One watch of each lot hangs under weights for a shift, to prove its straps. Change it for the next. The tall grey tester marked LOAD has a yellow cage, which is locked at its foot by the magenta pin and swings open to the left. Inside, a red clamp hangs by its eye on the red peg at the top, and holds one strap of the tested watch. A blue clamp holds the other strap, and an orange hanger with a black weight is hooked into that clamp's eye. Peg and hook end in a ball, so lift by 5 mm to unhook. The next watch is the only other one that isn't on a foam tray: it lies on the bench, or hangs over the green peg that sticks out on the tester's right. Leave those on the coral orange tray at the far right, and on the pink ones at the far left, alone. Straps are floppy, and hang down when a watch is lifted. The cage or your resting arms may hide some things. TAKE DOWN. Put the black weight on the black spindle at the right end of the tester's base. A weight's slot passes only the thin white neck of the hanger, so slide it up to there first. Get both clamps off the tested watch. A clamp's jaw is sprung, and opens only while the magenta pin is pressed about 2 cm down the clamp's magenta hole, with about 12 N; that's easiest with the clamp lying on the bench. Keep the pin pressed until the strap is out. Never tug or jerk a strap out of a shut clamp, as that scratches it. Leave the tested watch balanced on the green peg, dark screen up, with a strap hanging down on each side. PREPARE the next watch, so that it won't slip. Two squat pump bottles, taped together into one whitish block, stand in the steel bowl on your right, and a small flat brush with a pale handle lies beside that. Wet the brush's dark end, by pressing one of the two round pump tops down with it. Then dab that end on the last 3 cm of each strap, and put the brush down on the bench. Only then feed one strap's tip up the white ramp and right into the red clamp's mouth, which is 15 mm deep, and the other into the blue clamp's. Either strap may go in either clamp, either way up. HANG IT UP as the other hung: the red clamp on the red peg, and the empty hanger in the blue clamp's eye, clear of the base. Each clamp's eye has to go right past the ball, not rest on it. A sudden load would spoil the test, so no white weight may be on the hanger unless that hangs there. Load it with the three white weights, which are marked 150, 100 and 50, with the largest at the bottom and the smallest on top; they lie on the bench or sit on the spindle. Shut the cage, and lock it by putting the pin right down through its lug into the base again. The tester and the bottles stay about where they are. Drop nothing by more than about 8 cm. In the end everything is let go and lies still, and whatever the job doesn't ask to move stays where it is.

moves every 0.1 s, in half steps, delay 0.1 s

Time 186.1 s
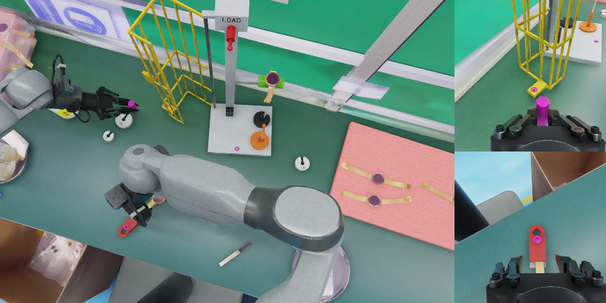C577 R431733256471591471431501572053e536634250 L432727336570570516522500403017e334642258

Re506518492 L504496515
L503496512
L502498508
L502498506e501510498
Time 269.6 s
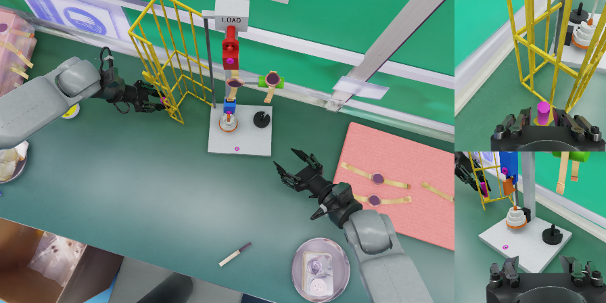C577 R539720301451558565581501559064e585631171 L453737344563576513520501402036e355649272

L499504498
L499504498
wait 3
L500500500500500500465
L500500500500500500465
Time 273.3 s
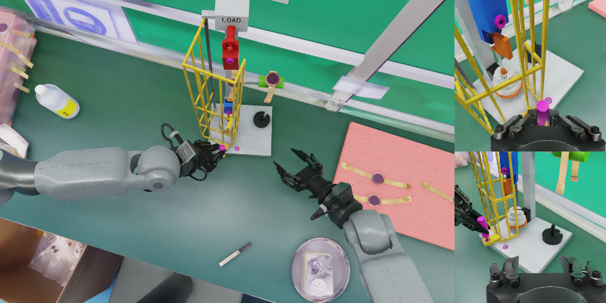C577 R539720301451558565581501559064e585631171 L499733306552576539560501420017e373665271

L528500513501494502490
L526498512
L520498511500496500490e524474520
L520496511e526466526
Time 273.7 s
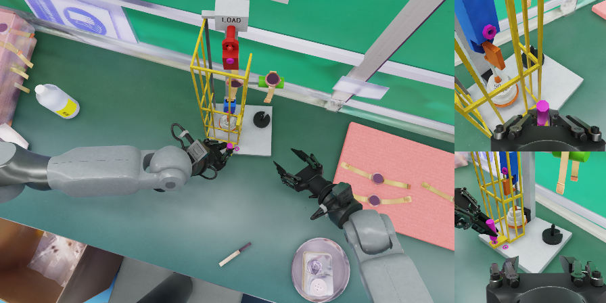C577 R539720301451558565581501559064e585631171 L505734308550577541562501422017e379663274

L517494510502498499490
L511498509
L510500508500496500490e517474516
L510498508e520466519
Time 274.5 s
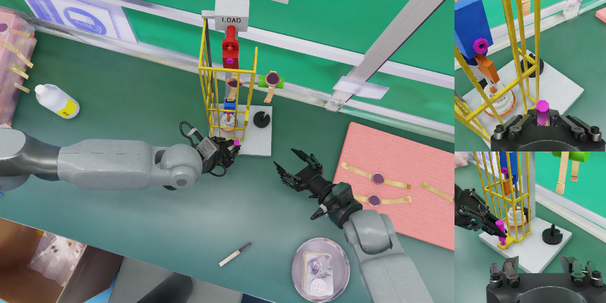C577 R539720301451558565581501559064e585631171 L510734310548577542565501424017e387655280

L504496505e506480509
L501496504
hold
L502498501
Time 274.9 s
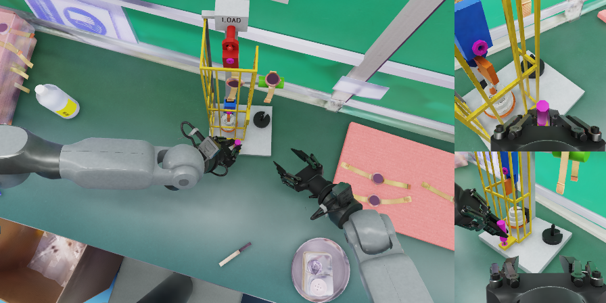C577 R539720301451558565581501559064e585631171 L510733311548577543566501425017e388653281

L503496503
L501498502
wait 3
L500506500
L500512500
L498514501
L498510501e504488505
L498510501e504484507
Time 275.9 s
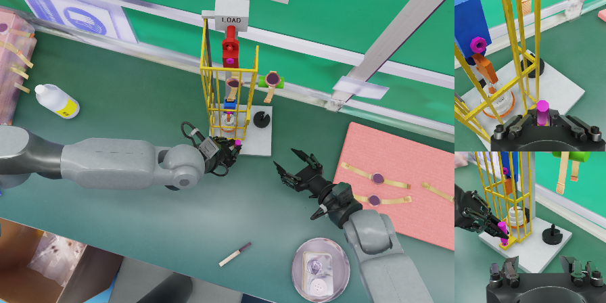C577 R539720301451558565581501559064e585631171 L510735311548577543566501425017e389653281

L501510502
L500514500
L498512501
L498508501
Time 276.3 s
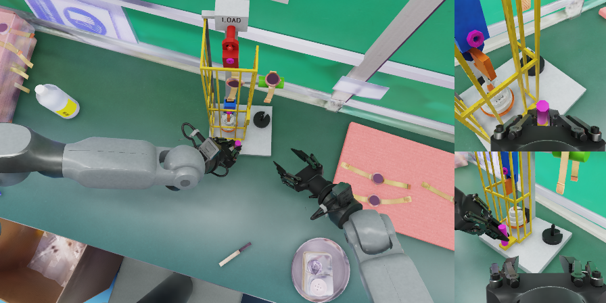C577 R539720301451558565581501559064e585631171 L511736311548577543566501425017e390652282

L498504501
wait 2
L500502500500500500524
L500502500500500500524
L500502500500500500520
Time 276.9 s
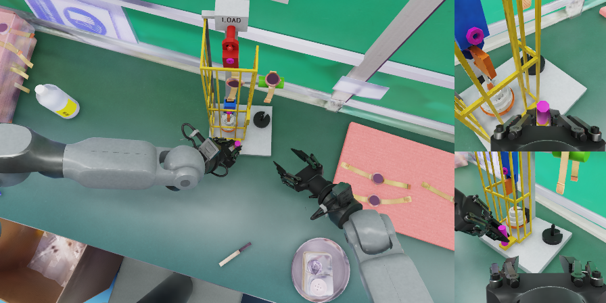C577 R539720301451558565581501559064e585631171 L510737311548576543566501425019e390652281

L501500498500502500506
hold
hold
hold
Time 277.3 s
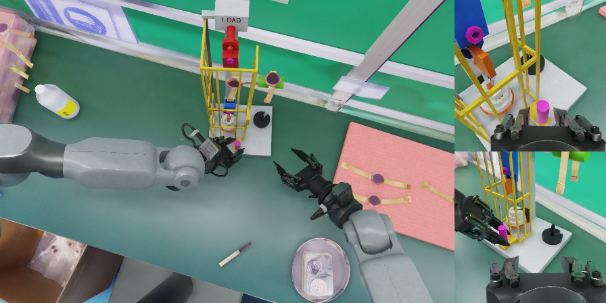C577 R539720301451558565581501559064e585631171 L510737311548576543566501425039e389652281

L486476487
L470454475
L467440470
L472438464
L472438464
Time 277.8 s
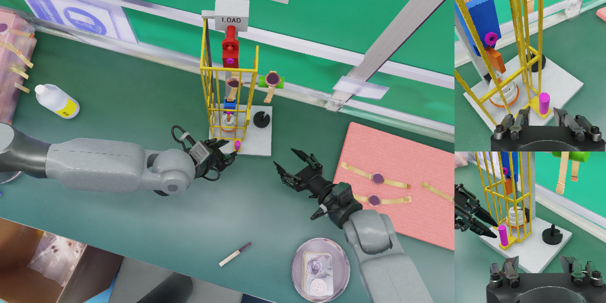C577 R539720301451558565581501559064e585631171 L505731307547577543566501425039e383649282

L470438465
L484460479
L500484492e495486504
L501496498
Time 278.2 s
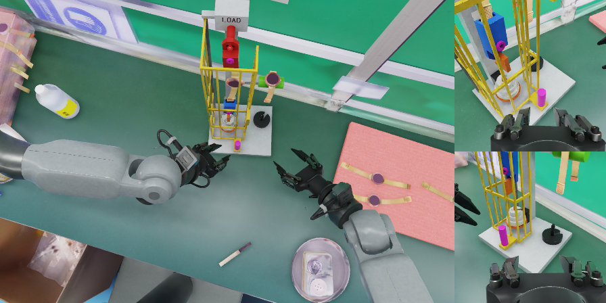C577 R539720301451558565581501559064e585631171 L500721301548576543566501425039e376646282

hold
hold
hold
hold
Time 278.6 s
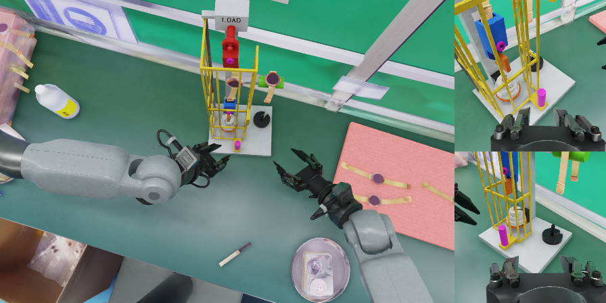C577 R539720301451558565581501559064e585631171 L500720301548577543566501425039e376644282

hold
hold
hold
hold
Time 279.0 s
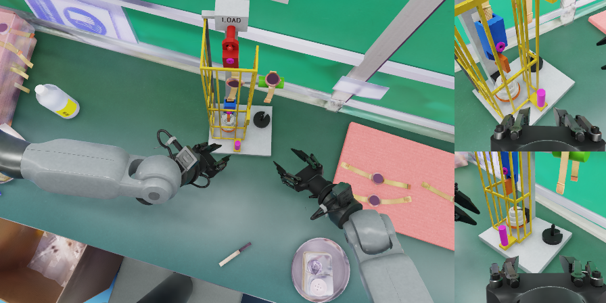C577 R539720301451558565581501559064e585631171 L500720301548576543566501425039e377644282

hold
hold
hold
hold
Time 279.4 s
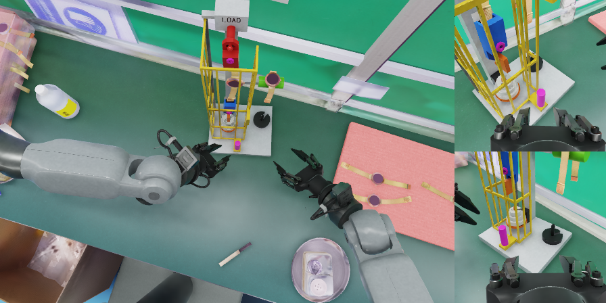C577 R539720301451558565581501559064e585631171 L500720301548576543566501425039e377644282

hold
hold
hold
hold
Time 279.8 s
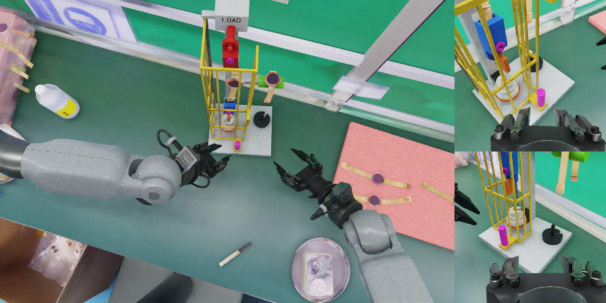C577 R539720301451558565581501559064e585631171 L500720301548576543566501425039e377644282

done
